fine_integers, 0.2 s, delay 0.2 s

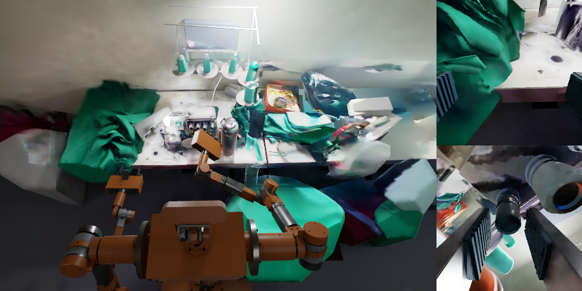R 630 -48 211, 97 -21 -10, 23 72 66, 28. L 458 389 78, 92 0 -39, -2 -100 -4, 88. Camera -120 -44 1336, 50 -3 -87, -2 -100 2
62977,-4771,21103,7666,15005,3848,2780,45844,38903,7838,-26021,570,-17189,8800

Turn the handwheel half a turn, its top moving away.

59168,-4858,21691,8409,14955,4548,2755,45843,38911,7834,-26021,569,-17188,8800
